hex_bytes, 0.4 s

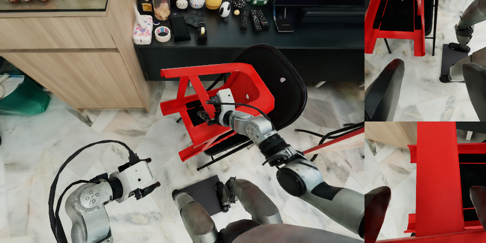R 114 578 265, -42 73 54, 90 24 37, 75. L -81 482 32, 58 74 34, 43 7 -90, 59. Camera 888, 1 93 36, 100 -1 0

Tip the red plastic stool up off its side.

7C980F88D8008008000008008008008008008003AF
